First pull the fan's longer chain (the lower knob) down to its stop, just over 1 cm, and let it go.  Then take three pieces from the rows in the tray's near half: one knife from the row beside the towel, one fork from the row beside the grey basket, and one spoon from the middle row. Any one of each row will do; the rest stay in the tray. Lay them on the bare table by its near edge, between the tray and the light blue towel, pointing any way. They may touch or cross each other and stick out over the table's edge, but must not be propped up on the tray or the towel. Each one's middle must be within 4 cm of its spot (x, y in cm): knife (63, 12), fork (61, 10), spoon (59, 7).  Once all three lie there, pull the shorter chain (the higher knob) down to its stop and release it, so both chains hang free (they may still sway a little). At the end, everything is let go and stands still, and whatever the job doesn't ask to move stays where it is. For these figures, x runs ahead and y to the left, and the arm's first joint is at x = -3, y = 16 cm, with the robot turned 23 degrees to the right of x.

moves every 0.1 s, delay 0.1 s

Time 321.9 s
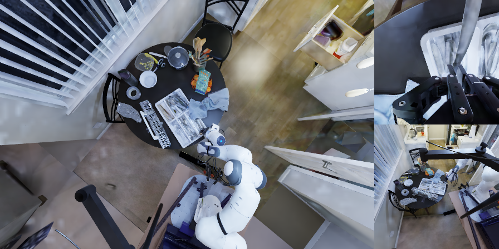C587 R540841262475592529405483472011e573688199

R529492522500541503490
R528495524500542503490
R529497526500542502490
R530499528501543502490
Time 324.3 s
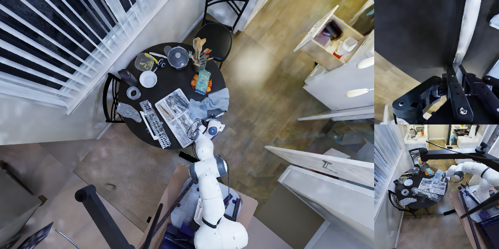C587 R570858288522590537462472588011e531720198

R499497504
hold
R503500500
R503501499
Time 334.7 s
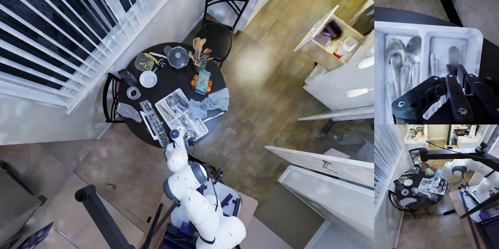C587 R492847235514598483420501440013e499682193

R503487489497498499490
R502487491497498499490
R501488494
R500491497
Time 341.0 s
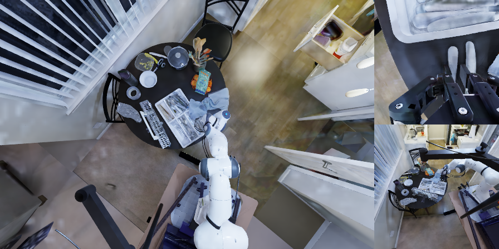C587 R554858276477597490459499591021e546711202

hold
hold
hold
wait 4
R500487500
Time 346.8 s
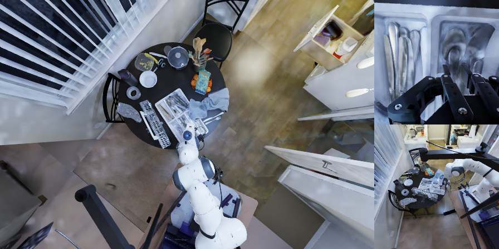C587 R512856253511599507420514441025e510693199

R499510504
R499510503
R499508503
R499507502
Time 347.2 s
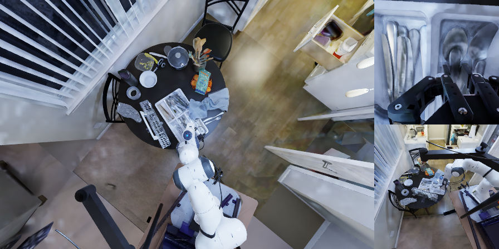C587 R513858254511599508420514441025e510695199

R499506501
R498505501
R498505501
R498505501
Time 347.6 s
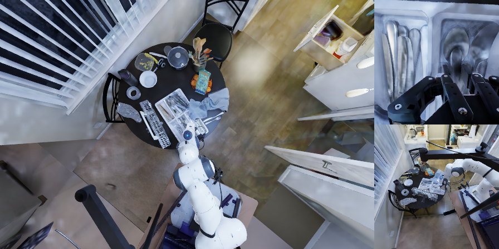C587 R513858254511599508420514441025e510696199

R498505501
R498504500
R499504500
R499502499
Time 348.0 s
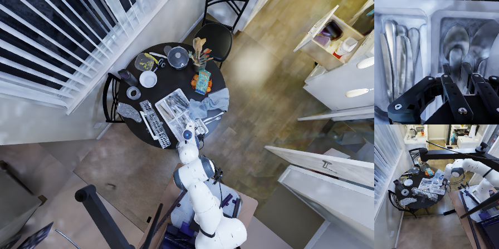C587 R512859255511599507419513443025e510696199

hold
hold
R499502499
R500502499
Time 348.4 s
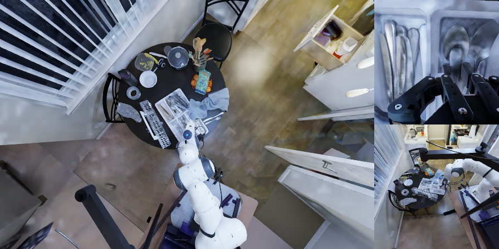C587 R512859255511599507419513443025e510696199

R500502499
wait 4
R500502499500500500475
R500502499500500500475
R500502499500500500476
R500502498500500500484
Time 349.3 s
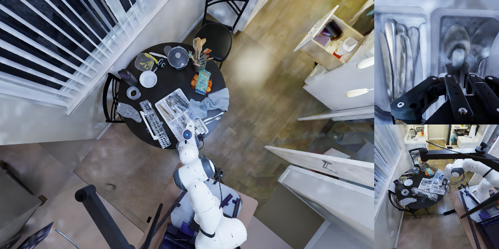C587 R512859255511599508419513443016e510696198

R500502498500500500484
R500502498500500500484
R500502498
R500502498
R500502498
R500502498
R500494497
R501487497
R501475497
R501462497
R501453497
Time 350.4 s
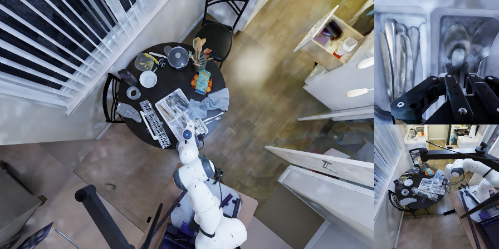C587 R512858255511599508419513443016e510695199

R501447496
R503454494
R504464492
R506474490
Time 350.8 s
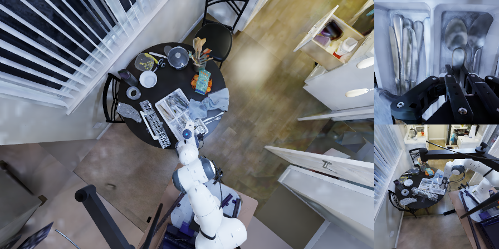C587 R511850257511599508419513443016e510689199

R506480490
R506483492
R505483494
R504483495
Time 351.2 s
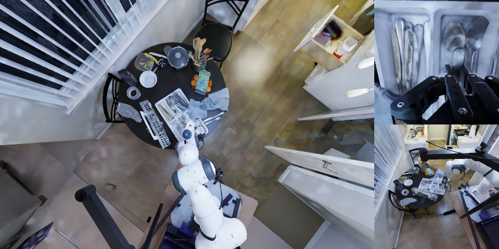C587 R511849256511599508418513444016e510686199

R504486494
R505492493
R505498494
R504502497
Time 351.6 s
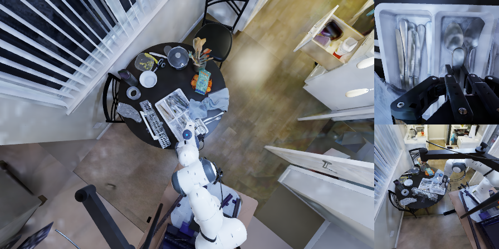C587 R512844254511599507419513443016e510682199

R502504500
R501504502
R500504503
R500504503
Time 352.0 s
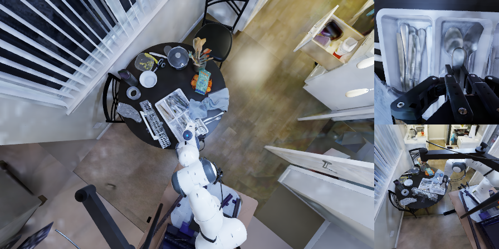C587 R512844254511599507419513443016e510681198

R499504503
R499504503
R499504503
R500504503
R500504503
R500503502
R499502502
hold
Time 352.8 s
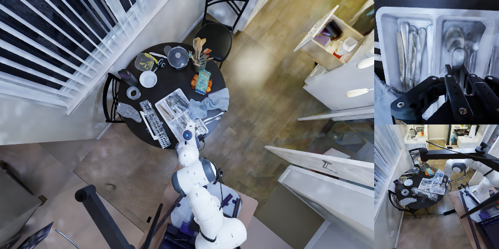C587 R512845254511599508419514443016e509682198

hold
hold
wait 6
R512498503499494500490
R525498507498488500490
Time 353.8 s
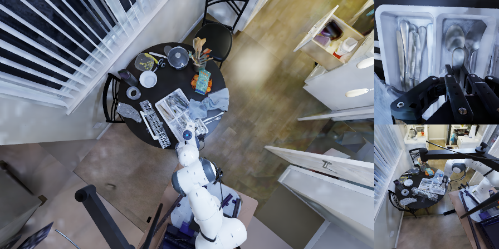C587 R512845255511599508420514442016e511683199

R543497513497478501490
R557497518496471501490
R568496522496464503490
R570495525495460504490
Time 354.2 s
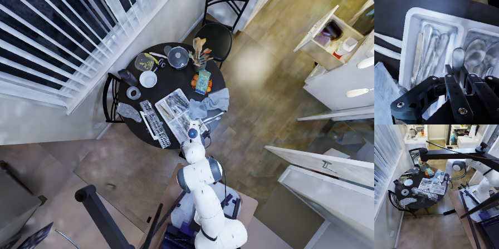C587 R528845258512599507438513422016e523683202

R568494526495458505490
R566493526495458504490
R564494526495457504490
R563495527495457503490
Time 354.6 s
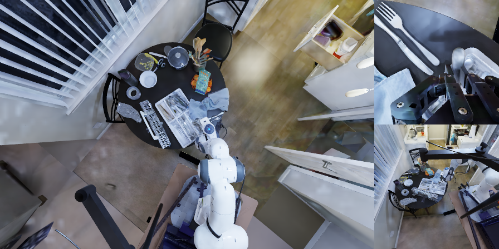C587 R552843265506600506477507403016e548683204

R564496528495456503490
R566498529495456503490
R564507530496458503490
R562515530496461503490
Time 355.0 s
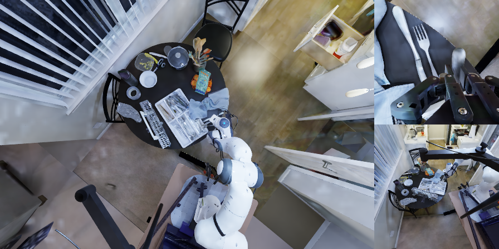C587 R573841271503600501522501402016e568687200

R540533524498473502490
R518547519499484502490
R500549513500492501490
R492545511501496501490
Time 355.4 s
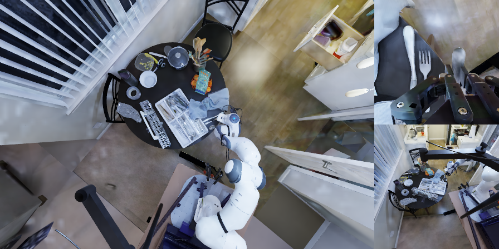C587 R583850275500600499543499410016e576699197

R494533510
R498521510
R502509510
R504502509
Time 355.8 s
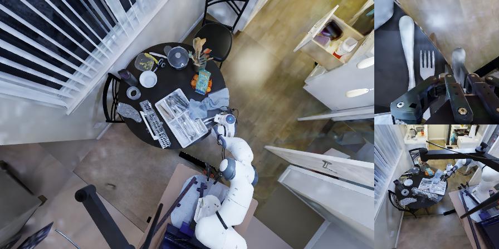C587 R581860275501600500544500410016e573710196

R504498507
R503497506
R502497504
R501498504
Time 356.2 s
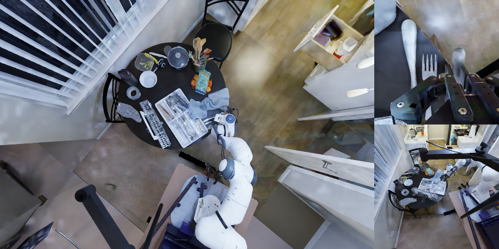C587 R581860277501600500544500410016e572712195

R501499503
R502500502
R502501500
R502501499
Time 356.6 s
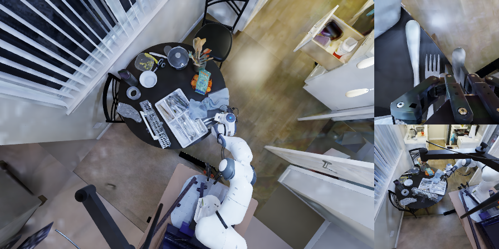C587 R581859278500600500545500411016e572712195

hold
hold
hold
hold
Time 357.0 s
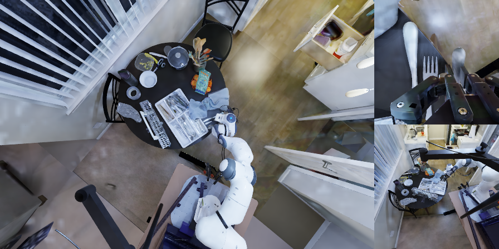C587 R582860277500600500545500410016e573713195

hold
hold
hold
R500499500500500499514
R500499500500500499507
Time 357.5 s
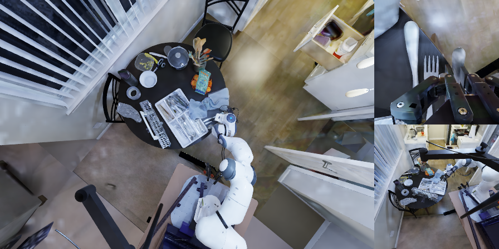C587 R582860277500600500545500411016e573713195

R500499500500500499507
hold
hold
hold
